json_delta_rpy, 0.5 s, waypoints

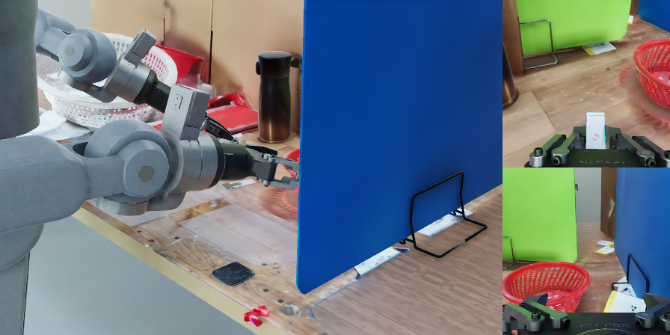R 417 -215 136, 95 14 -27, 14 -99 -1, 103. L 480 103 75, 77 -32 -56, -37 -93 1, 21. Camera -112 -908 483, 50 78 -38, 84 -54 -1

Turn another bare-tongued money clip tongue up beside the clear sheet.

{"left": {"position": {"x": -2.3, "y": 0.3, "z": 3.0}, "rotation": {"roll": -0.3, "pitch": -0.1, "yaw": -1.3}, "grip": 0.15}}
